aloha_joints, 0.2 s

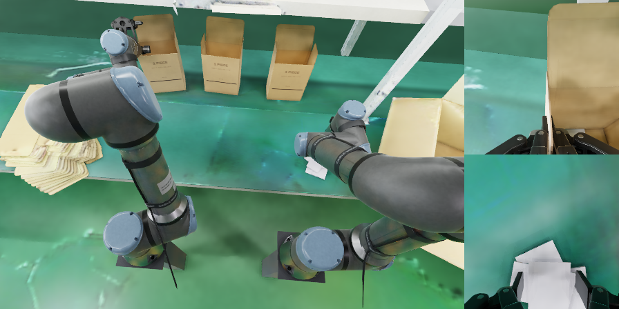R joints -85 -94 -135 -42 90 35, 399 -380 29, 0 0 -100, -50 -87 0, 66. L joints -66 -110 -106 -10 81 9, 728 416 217, 69 14 -71, 20 -98 0, 3. Camera -120 -22 955, 47 1 -88, 7 -100 2
[-1.151, -1.921, -1.848, -0.174, 1.421, 0.154, 0.03, -1.478, -1.637, -2.351, -0.727, 1.569, 0.605, 0.75]

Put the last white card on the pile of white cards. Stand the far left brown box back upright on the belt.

[-1.151, -1.921, -1.848, -0.173, 1.422, 0.154, 0.45, -1.476, -1.616, -2.341, -0.757, 1.569, 0.607, 0.75]
